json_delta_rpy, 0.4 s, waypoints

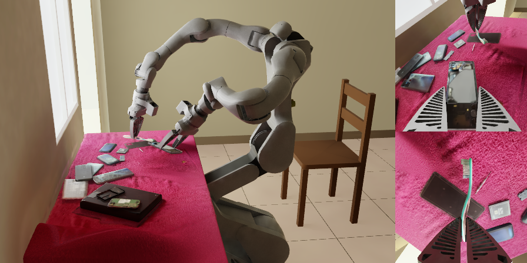R 639 -260 48, 22 -9 -97, 58 81 6, 9. L 480 19 101, 56 -36 -75, -74 -62 -26, 70. Camera 541 1783 808, -10 -93 -34, -99 11 0

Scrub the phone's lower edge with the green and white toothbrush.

{"right": {"position": {"x": -9.7, "y": 7.4, "z": 8.0}, "rotation": {"roll": 3.5, "pitch": 0.6, "yaw": -17.2}, "grip": 0.00}, "left": {"position": {"x": 0.0, "y": 0.2, "z": -0.1}, "grip": 0.25}}
